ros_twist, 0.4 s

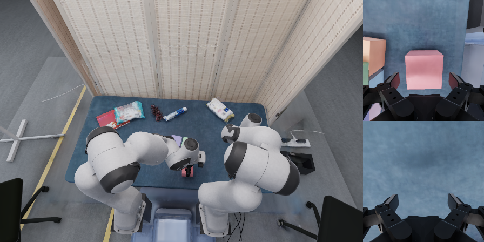R 357 -401 127, 0 0 -100, -98 19 0, 85. L 213 -87 94, -1 0 -100, -100 2 1, 85. Camera -162 -37 1231, 53 0 -85, 3 -100 2

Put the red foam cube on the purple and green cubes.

right_twist: {linear: {x: 0.000, y: 0.000, z: 0.000}, angular: {x: 0.00, y: 0.00, z: 0.00}}
right_gripper: {position: 0.085}
left_twist: {linear: {x: 0.001, y: 0.001, z: -0.008}, angular: {x: -0.01, y: -0.01, z: 0.02}}
left_gripper: {position: 0.085}
